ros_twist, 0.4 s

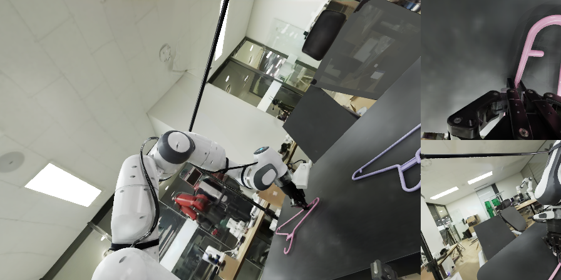R 610 187 15, 2 48 -88, -100 -1 -3, 7. Camera -54 -561 353, 68 71 19, 47 -23 -85

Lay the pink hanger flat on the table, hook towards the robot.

twist: {linear: {x: 0.000, y: 0.000, z: 0.001}, angular: {x: -0.01, y: 0.00, z: 0.00}}
gripper: {position: 0.030}
